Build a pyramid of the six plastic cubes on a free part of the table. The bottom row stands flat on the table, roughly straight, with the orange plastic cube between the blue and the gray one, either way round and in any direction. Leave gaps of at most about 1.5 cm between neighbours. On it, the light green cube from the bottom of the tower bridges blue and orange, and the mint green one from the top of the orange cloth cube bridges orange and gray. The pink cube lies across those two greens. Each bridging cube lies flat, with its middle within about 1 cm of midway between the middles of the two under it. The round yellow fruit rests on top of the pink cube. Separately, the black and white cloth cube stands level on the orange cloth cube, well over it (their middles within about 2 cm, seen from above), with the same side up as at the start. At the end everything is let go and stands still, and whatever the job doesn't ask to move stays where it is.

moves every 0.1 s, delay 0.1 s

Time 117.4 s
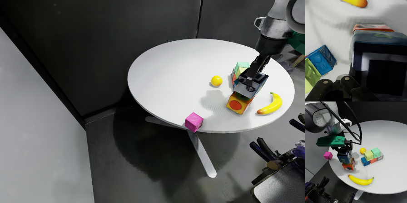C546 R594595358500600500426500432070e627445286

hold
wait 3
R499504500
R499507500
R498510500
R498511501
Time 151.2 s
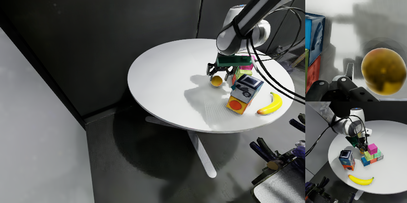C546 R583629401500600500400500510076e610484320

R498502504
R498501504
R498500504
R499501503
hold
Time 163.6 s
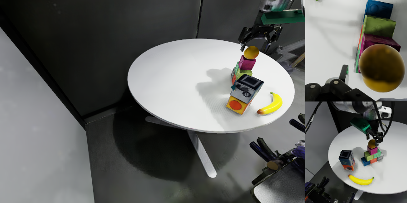C546 R613588403500600501401500510088e628456304

R501452497
R502438495
R504430494
R505447492
R505468492
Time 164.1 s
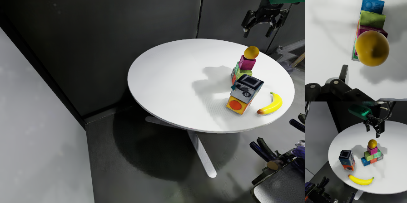C546 R612570405498600501400498510088e629452299

R505488492
R505500492498501497500
R505502493498501497500
R505502493498501497500
R503502495
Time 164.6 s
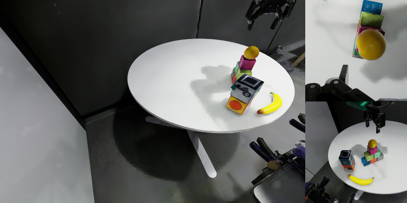C546 R613567403499600500400499509088e630450296

R501501496
R500501498
hold
hold
hold
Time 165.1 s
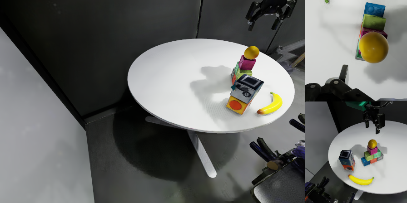C546 R613567403500600499401501510088e630450296

hold
hold
hold
hold
hold
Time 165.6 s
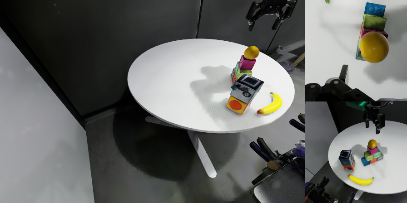C546 R613567403500600499401501510088e630450296

hold
hold
hold
hold
hold
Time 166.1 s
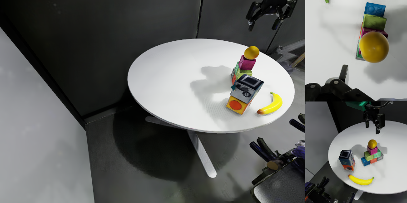C546 R613567403500600499401501510088e630450296

hold
hold
hold
hold
hold
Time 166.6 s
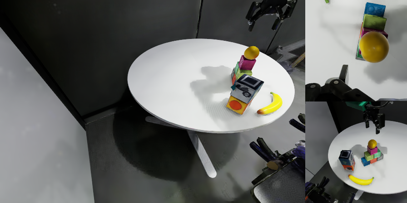C546 R613567403500600499401501510088e630450296

done
